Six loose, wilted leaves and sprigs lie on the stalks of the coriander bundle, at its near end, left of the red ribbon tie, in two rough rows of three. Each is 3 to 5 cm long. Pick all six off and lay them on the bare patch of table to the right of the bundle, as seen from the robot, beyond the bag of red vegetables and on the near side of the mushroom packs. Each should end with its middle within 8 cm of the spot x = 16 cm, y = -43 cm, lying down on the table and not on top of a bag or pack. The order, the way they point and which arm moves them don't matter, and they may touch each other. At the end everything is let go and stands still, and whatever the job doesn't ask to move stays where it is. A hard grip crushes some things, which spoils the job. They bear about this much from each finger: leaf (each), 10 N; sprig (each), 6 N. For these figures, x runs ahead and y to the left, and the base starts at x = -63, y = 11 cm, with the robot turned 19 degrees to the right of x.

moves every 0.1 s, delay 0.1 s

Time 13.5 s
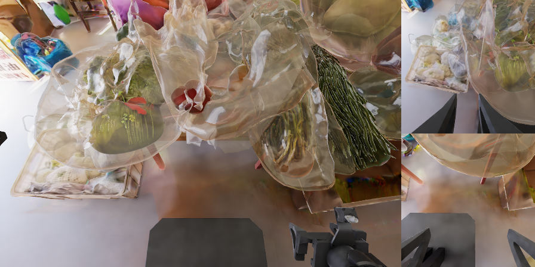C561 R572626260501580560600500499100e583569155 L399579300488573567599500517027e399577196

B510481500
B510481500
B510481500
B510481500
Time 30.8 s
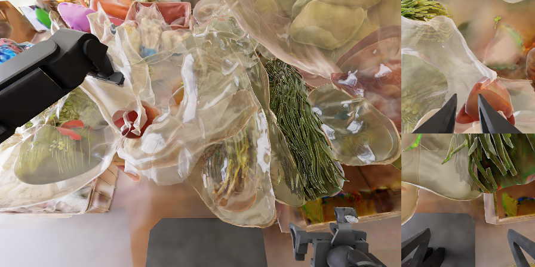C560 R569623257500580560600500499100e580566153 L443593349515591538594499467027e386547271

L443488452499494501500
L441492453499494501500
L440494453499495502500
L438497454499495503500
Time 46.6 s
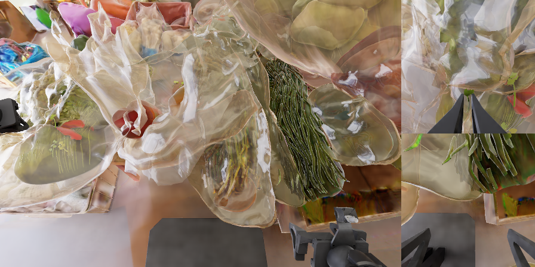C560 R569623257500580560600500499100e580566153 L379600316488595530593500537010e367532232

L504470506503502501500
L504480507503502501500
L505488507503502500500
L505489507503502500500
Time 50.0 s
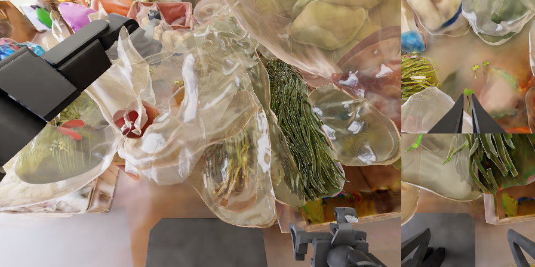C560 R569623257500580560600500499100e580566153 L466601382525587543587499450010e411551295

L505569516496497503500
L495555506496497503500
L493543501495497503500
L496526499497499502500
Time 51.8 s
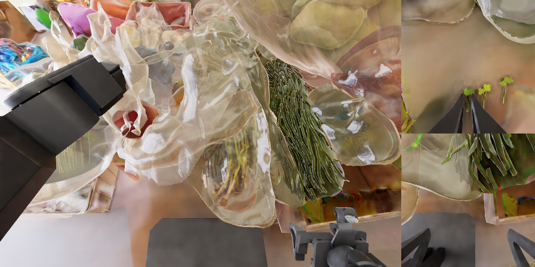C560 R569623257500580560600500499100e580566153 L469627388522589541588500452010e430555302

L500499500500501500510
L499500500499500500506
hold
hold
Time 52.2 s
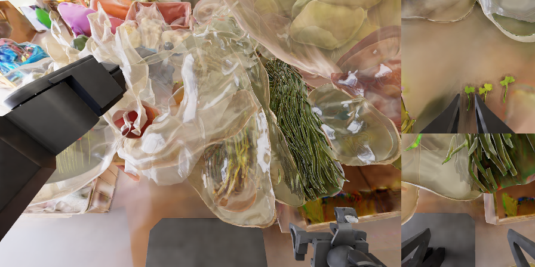C560 R569623257500580560600500499100e580566153 L468628388522589540588500452019e430555302

L501497501
L501486500
L501474499
L503452496503501498500
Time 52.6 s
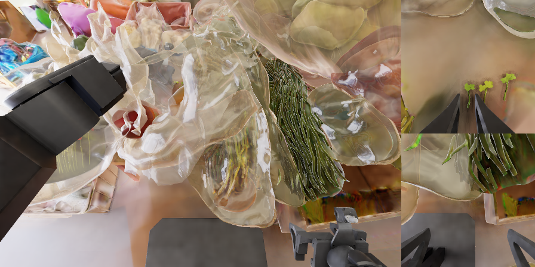C560 R569623257500580560600500499100e580566153 L469627387521590538588500452019e429554302

L493440493503500498500
L484436481504502497500
L480439471504502498500
L475453464502490498505
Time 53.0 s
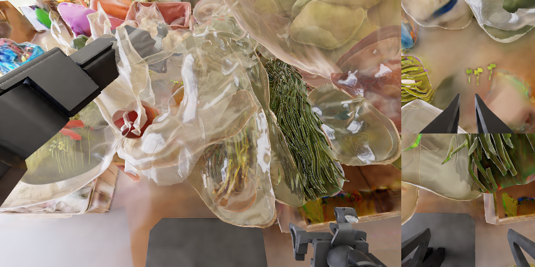C560 R569623257500580560600500499100e580566153 L465606382520590539588500453019e416552297

L475474459499478498505
L477488448498480498500e471521462
L471486444500483498500e467514459
L461483444500482498500
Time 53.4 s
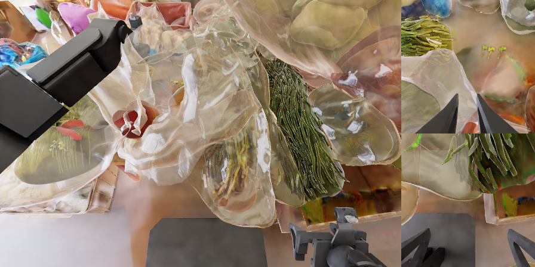C560 R569623257500580560600500499100e580566153 L452596366508591541599499483023e402555285

L457481444500482500500
L461483445500480499500
L463487444499478499500
L463491443498478500500e470477470
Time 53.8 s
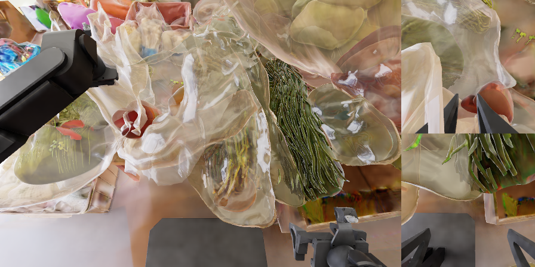C560 R569623257500580560600500499100e580566153 L434591345495592539598498517023e389554271

L463493442498480500500e469471470
L462500439497483502500
L466505438497482500500
L471510442496479500500
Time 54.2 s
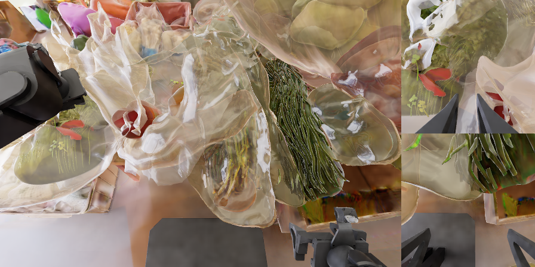C560 R569623257500580560600500499100e580566153 L418590324484593533587498550023e379547259

L473522453498479499500
L487522474498489498500
L496515484497495499500
L501496500
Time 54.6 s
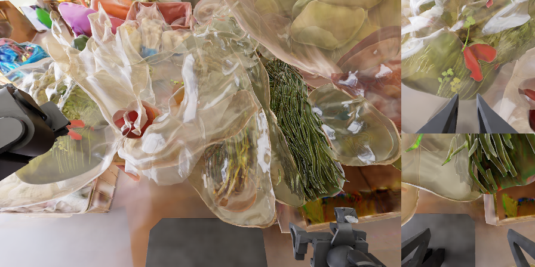C560 R569624257500579561600500499100e580566153 L409598308477594526573499568023e376552247

R500496500 L497492500500499501500
R500497501e497494506 L497492500
L498492499
R500497500 L499490499
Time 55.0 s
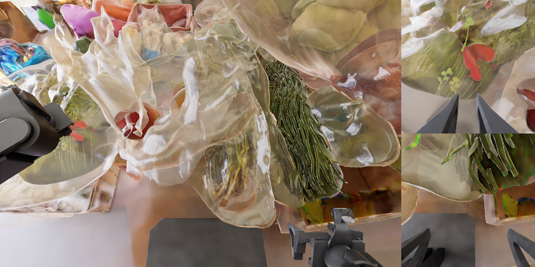C561 R572631257499580561600500500100e583572153 L411604306477594526572499569023e379559245

R499498500e497490504 L499490499
Re497488504 L499488499
R498495499e498487502 L499486498e500485499
R499492499e498489501 L492498488499497500500e500493486
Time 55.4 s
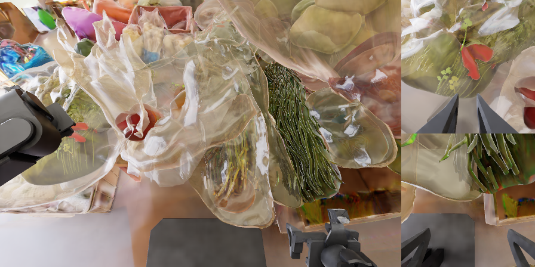C560 R570632259499579561600500501100e582571156 L409603308477594526572499569023e378557246

R499492500e498491500 L486513481499496501500e502505471
R499495501 L490524481498497500500
R499497500 L498527489
R499498500 L500515496
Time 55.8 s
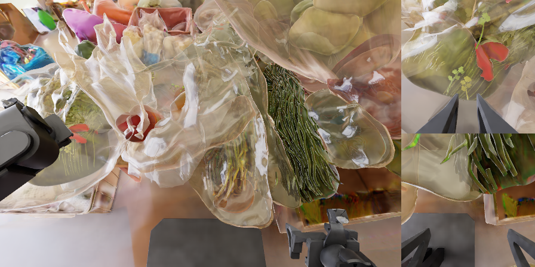C560 R569634257500580560600500500100e580572154 L406610304475593525571500570023e378563239

R499498500 L498507495e502499494
R499498500 L497500497
R499498500 L496498499
L497499499
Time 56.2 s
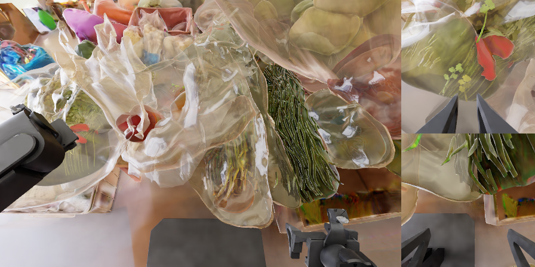C560 R569633257500580561600500500100e580572154 L407614303477594524570499571023e380567238

L497499499
L498498499
L498498499
L498498500
L498498500
hold
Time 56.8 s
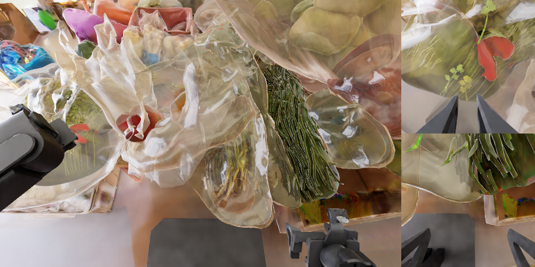C560 R569633257500579561600500500100e579573154 L406614303476594524570500571023e380566237

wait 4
L498503500500499500500
L497505501500497500500
L499509500499497500500
L499511501
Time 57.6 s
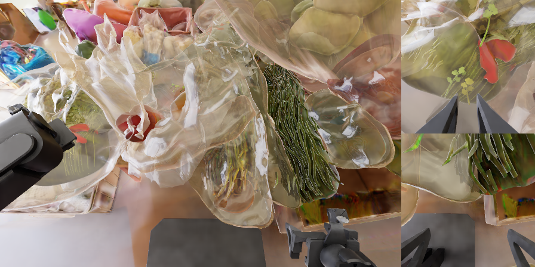C560 R569633257500579561600500500100e579573154 L405614304475594524570500571023e380566237

L502512500
L504513499
L504509498
L503505499
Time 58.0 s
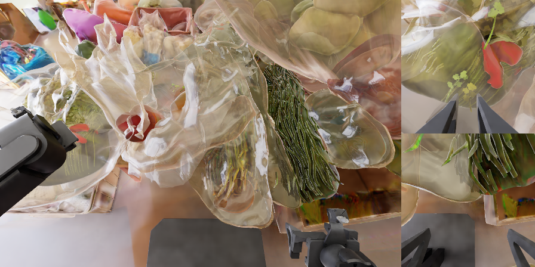C560 R569633257500579561600500500100e579573154 L404617304473593524569501572023e381568236

L503504499500499498486
L503504499500499499486
L504504499499499499493e501501501
L505504500
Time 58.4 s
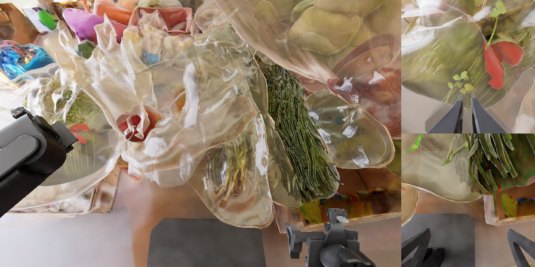C560 R569633257500579561600500500100e579573154 L404617304474593524569501573010e381569236

L503502501
L502501502
L502497501
L502492501
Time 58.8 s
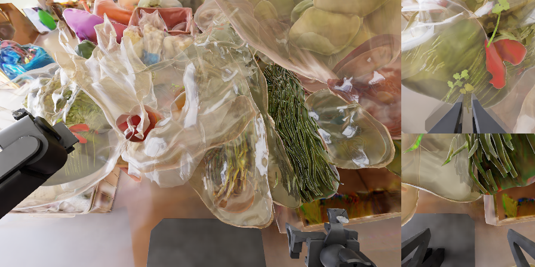C560 R569633257500579561600500500100e579573154 L404617303474594523568501573010e381568236

L501482502
L499471502
L496461504503502502500
L496466505504502502500
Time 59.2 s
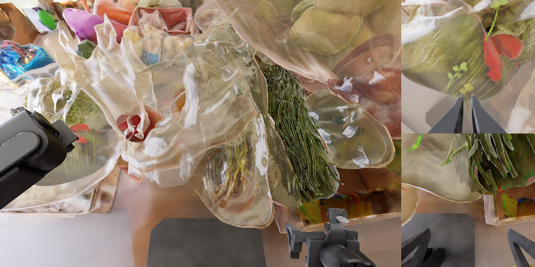C560 R569633257500579561600500500100e579572154 L406613303475595521567501574010e379565240

L500482501
L498484502
L498482501
L498484501
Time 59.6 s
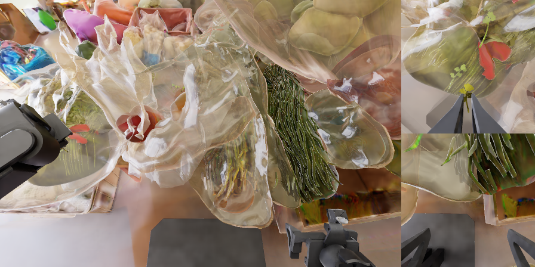C560 R569634257500579561600500499100e579572154 L406609303475594522568501573010e378562241

L498487501
L498489501
L498491501
L498491501
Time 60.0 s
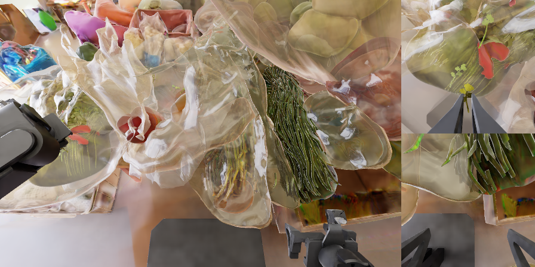C560 R568631254500579561600500499100e578569152 L405605301476594522568500573010e377559238

L498491501
L498491501
L498493501
L499495501
L500497501
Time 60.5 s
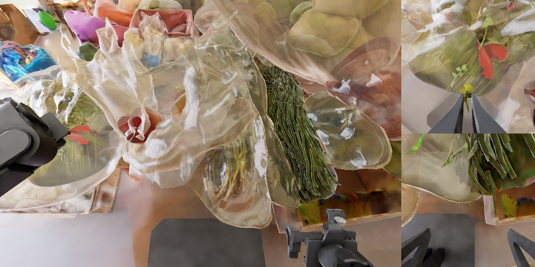C560 R568632255500579561600500499100e578569152 L404604300475594523568500573010e376558238

L500498501
L500498501
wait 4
L507497510501505500500
L514495520501510500500
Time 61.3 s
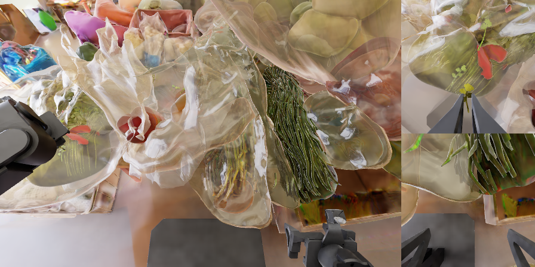C560 R568632255500580561600500499100e578569152 L404603301475594524569500572010e377558239

L527492537502516500500
L537495547502520499500e513501540
L545499553502521499500e518503546
L543496555503522502500
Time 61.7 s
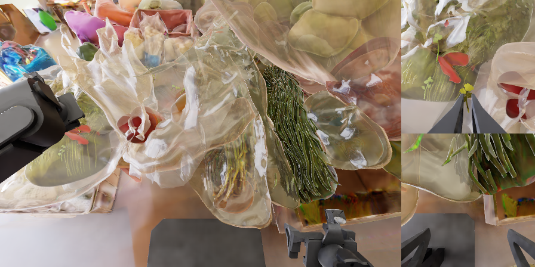C560 R568632255500580561600500499100e578569152 L415599316483593533586498552010e380558248

L550504552501523500500
L550509548501524500500
L548512544501526500500e521500534
L546513541501528501500e519496532
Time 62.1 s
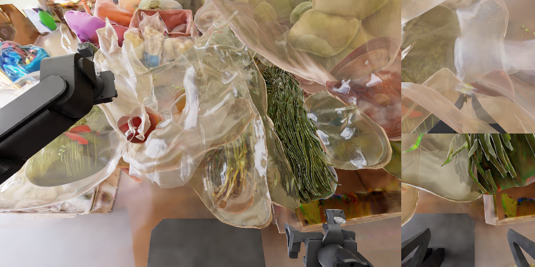C560 R568632255500580561600500499100e578569152 L436598337497591542599496515010e388560263

L543513540502528503500
L546517538501526501500
L542524533501527501500
L535526531501528501500
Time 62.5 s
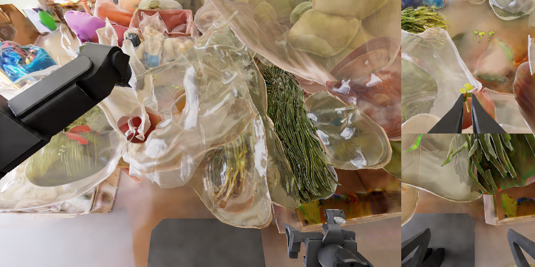C560 R568632255500580561600500499100e578569152 L456601352516588545595499469010e396559275

L528542530499514502500
L528556533498500502500
L526567521496499501500
L515569512496499501500
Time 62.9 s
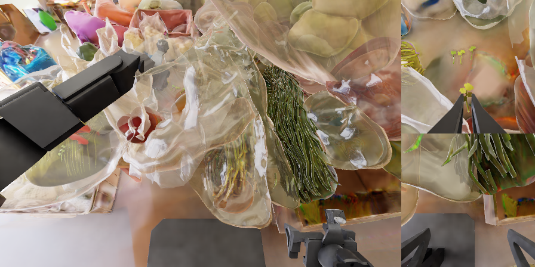C560 R568632255500580561600500499100e578569152 L470615365525587543587500451010e407561284

L497557506496497503500e527518503
L492548500495497503500e520515500
L499535494496497500500
L501523493497498501500
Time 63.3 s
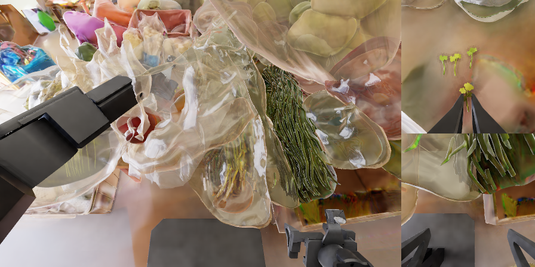C560 R568632255500580561600500499100e578569152 L470631369523587543587501451010e417565287

L503514493
L504513493
L504513493
L504513493
L504513493
L505512493
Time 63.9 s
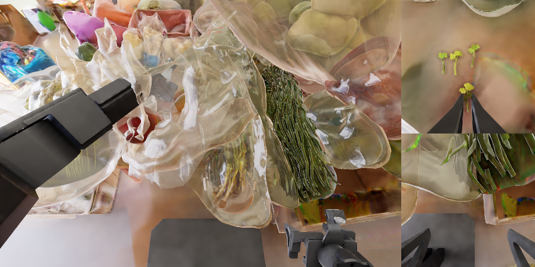C560 R568632255500580561600500499100e578569152 L470633369522588543588501452010e418566287

L504509493
L501505496
hold
hold
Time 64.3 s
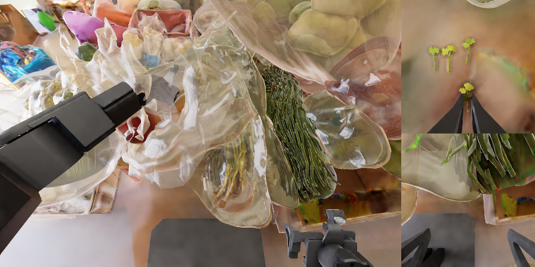C560 R568632255500580561600500499100e578569152 L471635367522588541588500452010e419567287

hold
hold
L500500500499500500510
L500499500500500500510
L501498501500500499505
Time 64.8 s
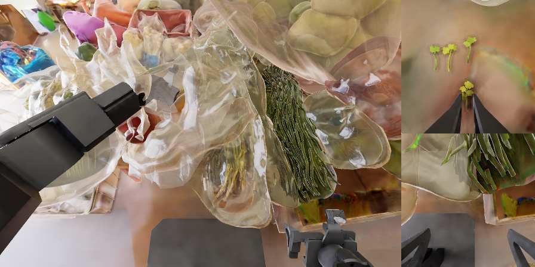C560 R568632255500580561600500499100e578569152 L471636367522589541588501452016e419567287

L501498500
L500498501
hold
L500487500
L500476499
L500453496
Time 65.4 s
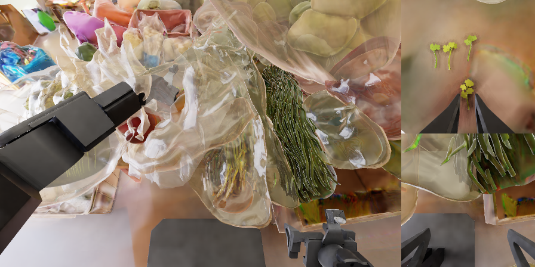C560 R568632255500580561600500499100e578569152 L471635366521589539588500453019e418567286

L493438494
L477434486504500499509
L471433479504500499509
L460446470502491500506
